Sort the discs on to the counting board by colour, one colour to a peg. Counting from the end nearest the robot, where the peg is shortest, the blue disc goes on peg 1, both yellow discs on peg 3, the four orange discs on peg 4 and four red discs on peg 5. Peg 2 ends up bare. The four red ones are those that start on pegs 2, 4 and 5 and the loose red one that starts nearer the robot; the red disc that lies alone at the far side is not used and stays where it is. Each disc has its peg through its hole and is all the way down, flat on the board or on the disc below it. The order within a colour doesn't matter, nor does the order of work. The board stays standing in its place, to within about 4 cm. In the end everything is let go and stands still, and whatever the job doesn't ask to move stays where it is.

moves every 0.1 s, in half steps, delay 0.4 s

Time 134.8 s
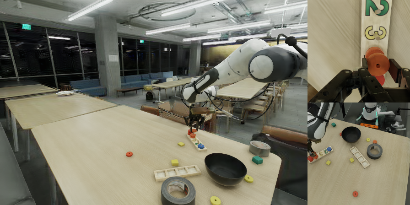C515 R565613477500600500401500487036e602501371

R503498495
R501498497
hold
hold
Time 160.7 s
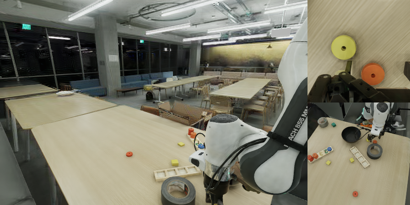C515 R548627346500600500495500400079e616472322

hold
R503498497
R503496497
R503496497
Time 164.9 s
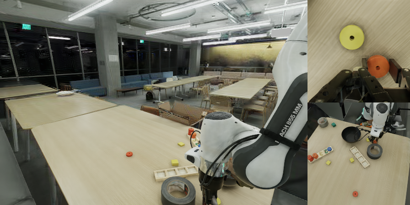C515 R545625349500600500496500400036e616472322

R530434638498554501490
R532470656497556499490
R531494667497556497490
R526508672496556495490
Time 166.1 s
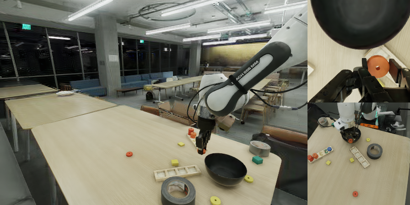C515 R555601404497600501437499423036e623472327

R513522683495556497490
R510524682495556497490
R508526680495556497490
R505530664493552498490
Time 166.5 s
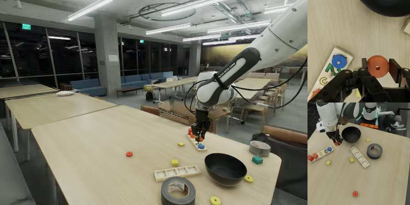C515 R561601430499600502419500442036e616476340

R502534649494546500490
R496544619496538499490
R493550595496532499490
R488556561496524499490
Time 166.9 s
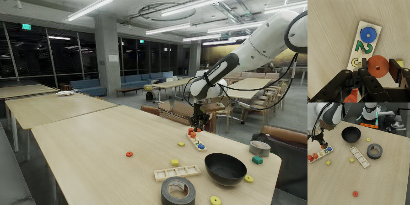C515 R565601455499600502407500464036e610484354

R486556536496516499490
R487550517496512499490
R489542510496508499490
R490530507497508499490
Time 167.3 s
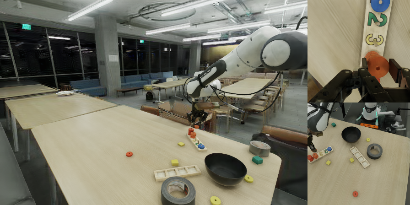C515 R567605472499600502402500481036e605494365

R491522505498508501490
R491516505498506501490
R491514505498506501490
R493514504498506501490
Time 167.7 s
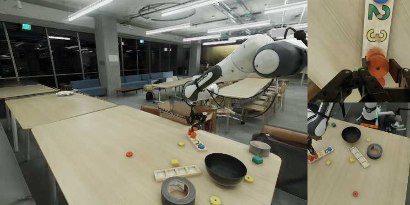C515 R567610474500600501401500484036e604498369

R492516502498506501490
R494516502
R496512501
R496506501
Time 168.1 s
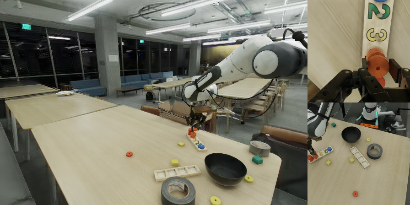C515 R566610475500600501401500484036e603499369

hold
hold
R499496498
R501496496
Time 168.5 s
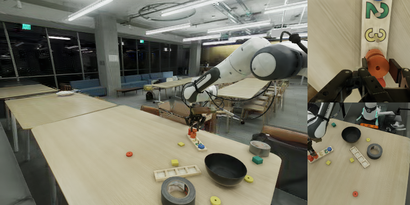C515 R566613475500600500401500486036e603500370

R501498496
R501498496
hold
hold
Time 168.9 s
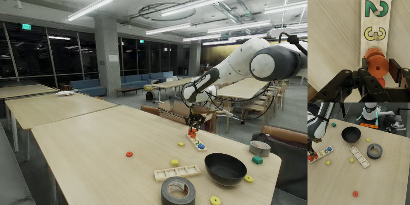C515 R565613476500600500401500487036e602501370

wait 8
R503500495
R502502493
R504504492
R503504495
R501502497
hold
R501504497
R501510497
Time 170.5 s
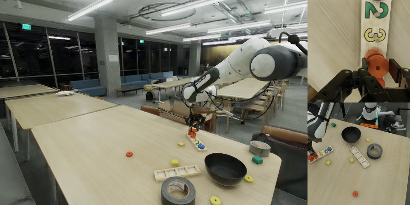C515 R566613475500600500401500487036e602500370

R502512499
R501514502
R498514507
R497516509
R497516511
R496518514
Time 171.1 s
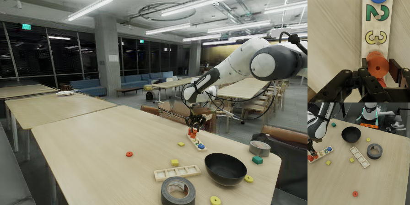C515 R566614474500600499401500487036e602500370

R497520516
R495520518505500503490
R496522520507500502490
R495522523507500502490
R495522525509500501490
R493524525509500501490
R493524525509500501490
R493526525509500501490
R494524519507500502490
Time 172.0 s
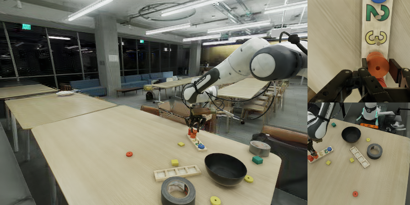C515 R566614474500600499401500487036e602500370

R495522512503500501490
R496520506
R496518501498500501490
R496518501
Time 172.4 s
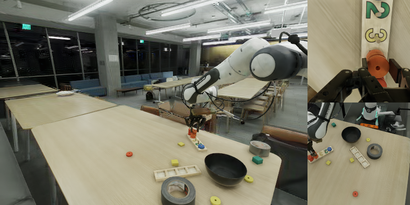C515 R566614475500600501401500487036e602500370

R496518501
R496518501
R496518501
R496518501
R496518501
R496518501
R496518501
R498510501
R497502499497498499490
R497496497
R497496497
R497496497
R497496499
R497496499
R498496501
R499496503
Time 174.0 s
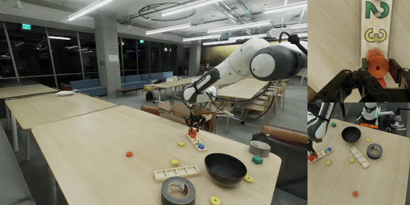C515 R566614475500600500401500487036e602500370

R499496504
R500496506
R500500506
R502504508
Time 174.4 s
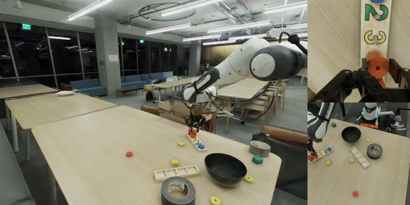C515 R566614474500600499401500487036e602500370

R502510508
R502512508
R503516510
R503518510
R504520511
R502522514
R501522516504500501490
R502524518
R502524520506500500490
R501524523506500500490
R502526525509500501490
R500526527509500501490
R500528527509500501490
R500528527509500501490
R501526523507500502490
R503526516504500501490
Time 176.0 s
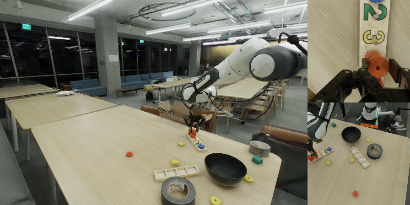C515 R565614474500600499401500487036e602501370

R503524510
R504522505502500499490
R504522505
R504522505
R504522505
R504522505
R504522505
R504522505
R504522505
R504522505
R505514503
R507506502499500498490
R506498500
R508496499
R508496499
R507496502
R507496502
R507496502
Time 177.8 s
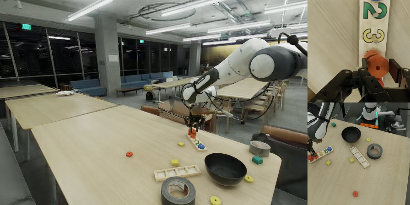C515 R565614475500600499401500487036e602501370

R507496502
R507496502
R507496502
R507496502
R507500502
R504506501
R503510501
R503514501
R503516501
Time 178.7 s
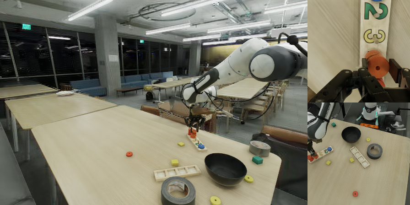C515 R565614475500600499401500487036e602501370

R503518503
R502520506
R500522506503500501490
R501522508
R499524511
R501524515505500503490
R499524517507500502490
R498526520507500502490
R497526522507500502490
R497528522509500503490
R497528524509500503490
R497526516507500502490
R497520505503500501490
R496512501
R495506497500500500490
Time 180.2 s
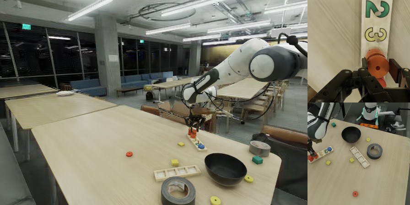C515 R566614476500600500401500487036e602501371

R495506497
R495506497
R495506497
R495506497
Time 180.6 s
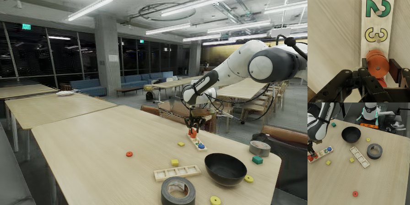C515 R566616476500600500401500487036e602502371

R495506497
R495506497
R497506497
R497504499
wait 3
R498500501501500502520
R498500501501500502520
R498486501501500502520
R501470502501500502512
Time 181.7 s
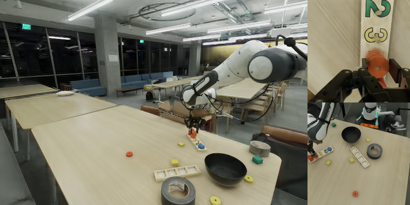C515 R565616475500600500401500487036e601502371

R501446491
R501424483500502500500
R498422435500504500500
R498428389497506499500
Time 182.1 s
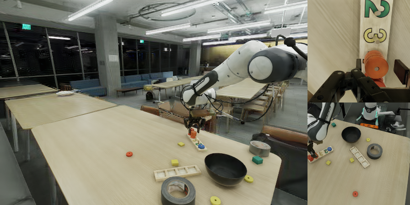C515 R565616475500600500401500486055e602502371

R501450340497506499500
R504466312497508499500
R507476300500508500500
R509482295501508502500
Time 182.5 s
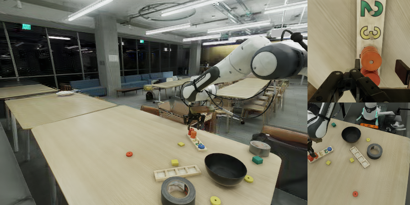C515 R563609474500600501401500487056e603498368

R512484296503508503500
R513484298503508503500
R511484301504508505500
R507484302504508505500
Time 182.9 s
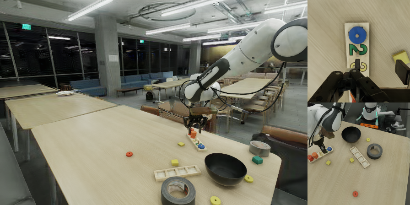C515 R560606450502600499400502491056e606486354

R504484305504508505500
R503484308504508505500
R504484310504508507500
R503484314504508507500
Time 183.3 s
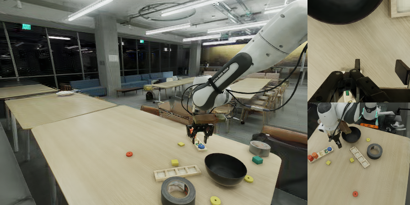C515 R559606422503600498400502495056e614477340

R504490318504508507500
R503496320504508505500
R503518348504508505500
R503538373504508505500
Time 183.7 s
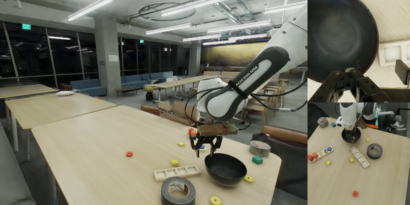C515 R557606394503600498400503498056e624472326

R504552415502508506500
R504560446500508506500
R502554474500506506500
R498550488497506505500
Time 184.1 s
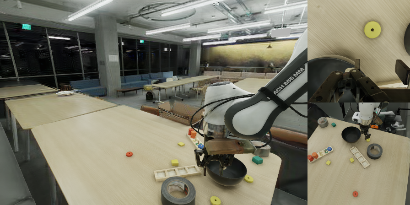C515 R556607368503600499400503501056e632470316

R494540496497506503500
R494534500
R492522501
R492512502
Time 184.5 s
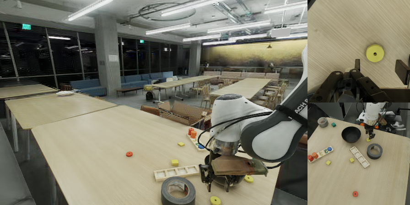C515 R557615359501600501400501502056e631470315

R492504502
R491500505
R491500505
R491500505
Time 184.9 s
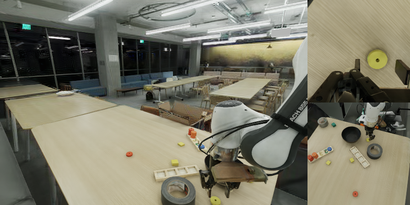C515 R558620358502600500400502503056e627470318

R493500504
R495500504
R497502503
hold
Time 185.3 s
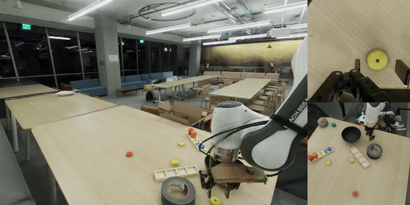C515 R557620358501600500400501504056e626470319

hold
hold
hold
R501510502
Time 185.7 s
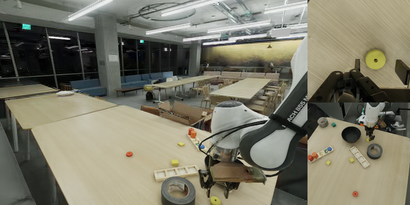C515 R557620358500600500400500505056e626470319

R501520502
R501528502
R503534501
R503532501
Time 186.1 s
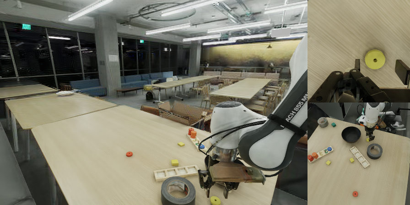C515 R556620358500600500400500506056e625471319

R503528501
R501518502
R501510504
R501504504
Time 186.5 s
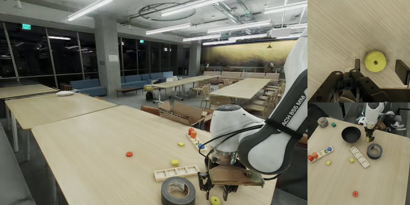C515 R556624358500600499400500506056e622471321

hold
hold
hold
hold
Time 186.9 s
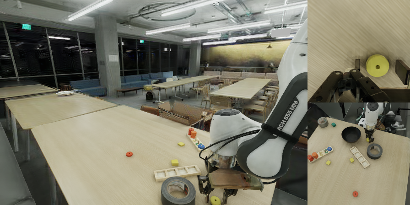C515 R556627358500600499400500506056e619472323

hold
hold
hold
hold
R500498500502500499464
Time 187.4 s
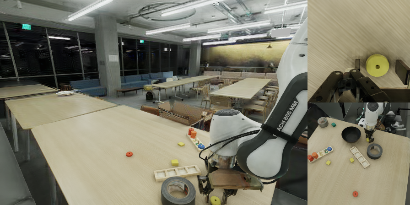C515 R556627359500600499400500505056e618472324

R500498500502500499464
R500498500500502500467
R499498498501504502476
R499498498501504502484
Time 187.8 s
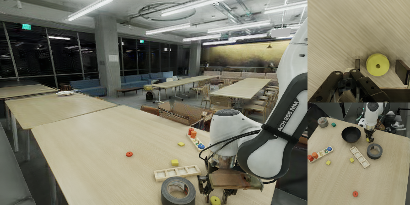C515 R556627359500600500400500504055e619472324

R499498498500502500484
R501500497500502500484
hold
hold
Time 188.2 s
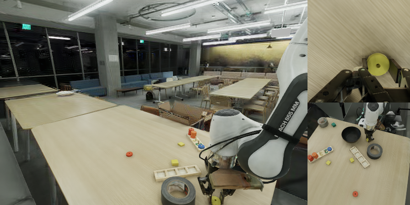C515 R556627359500600500400500504036e619472324

hold
hold
R501484497
R501468497
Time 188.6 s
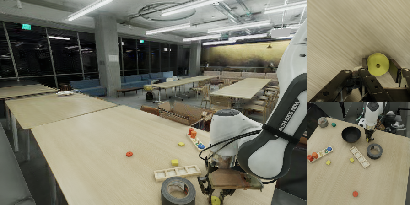C515 R556627359500600500400500505036e619472324

R503428503
R506392506499496498490
R511374541497494499490
R511368572498492501490
R517400617496490501490
R523434648494490500490
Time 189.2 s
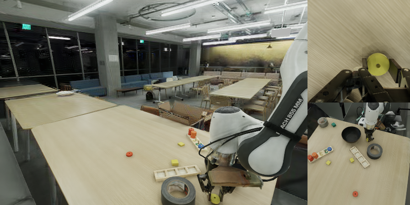C515 R556623360500600501400500505036e622471321

R524470671493488498490
R523494682494488494490
R518508685493486492490
R513514689493486492490
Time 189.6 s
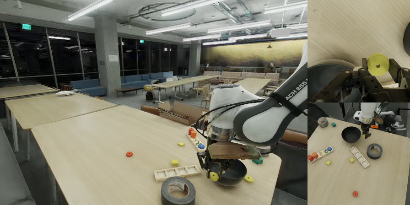C515 R557606371498600503400498503036e634470315

R509516690493484492490
R507516691492486494490
R505516690492486494490
R503514692491486497490
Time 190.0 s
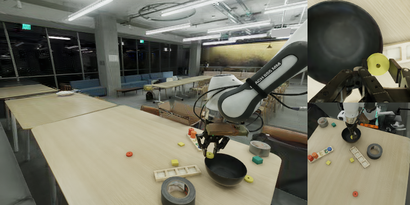C515 R561602397497600503400497501036e630471322

R503516690491486497490
R501516691491486497490
R500526676491486497490
R495534661491486499490
